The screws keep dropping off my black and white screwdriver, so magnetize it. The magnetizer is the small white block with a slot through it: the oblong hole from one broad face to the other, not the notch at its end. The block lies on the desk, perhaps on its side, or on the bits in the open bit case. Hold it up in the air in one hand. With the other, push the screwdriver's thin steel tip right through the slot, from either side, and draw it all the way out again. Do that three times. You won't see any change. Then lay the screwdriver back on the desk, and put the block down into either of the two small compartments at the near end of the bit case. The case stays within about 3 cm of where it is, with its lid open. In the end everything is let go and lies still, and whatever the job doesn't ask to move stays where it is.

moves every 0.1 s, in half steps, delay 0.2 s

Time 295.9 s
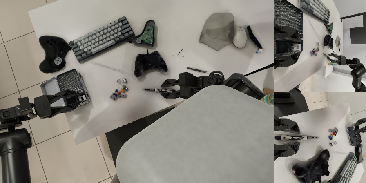C581 R530707282435575505506500600027e628639218 L443695272585542532535500406030e424638180

hold
R500486500 L500484500
R500470500 L500470500
R512442500500500500521 L498442500500500502520
R524422501500500500521 L498422500500500502520
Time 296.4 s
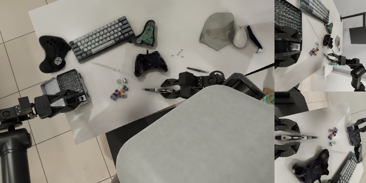C581 R529705282435575505507500600027e628639218 L443694272585542532535500406030e424638179

R537422499500500500516 L496416499502502502516
R546428497498500500506 L498422498502502500506
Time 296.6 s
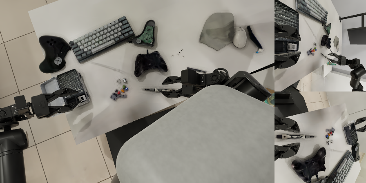C581 R531698283434575505507499600037e629638218 L443687272585542532536499407040e422635177

R531462496 L498456498e479470483
R513492496 L498486498e487482493
